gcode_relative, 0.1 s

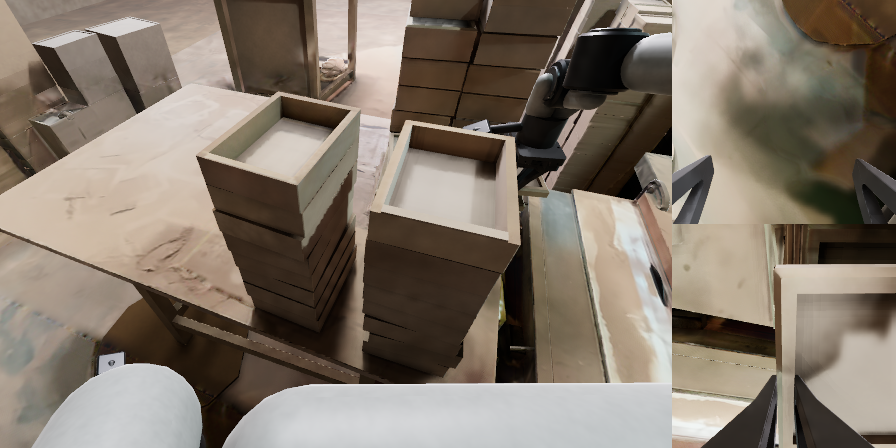R 519 -252 162, 0 -1 -100, 99 -16 0, 10. L 219 470 -151, 15 50 -85, 37 -83 -43, 89. Base. Camera 63 61 531, 70 0 -72, 0 -100 0

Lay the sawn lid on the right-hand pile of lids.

T1 G91 G1 X6.1 Y-0.2 Z-1.8 A-0.4 B-0.5 C-0.7 S0.0
M100 (base) 0.0 0.0 -0.1
